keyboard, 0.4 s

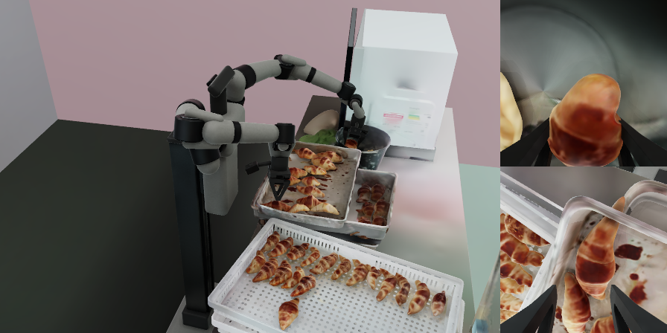R 89 1005 1306, -4 95 -29, -4 29 96, 45. L 432 1137 1829, -16 98 -12, -95 -12 27, 48. Base. Camera 1318, 0 56 83, 100 0 0

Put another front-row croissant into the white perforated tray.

R> d2 f9 e1 l1 x1 L> a1 f8 s1 x1
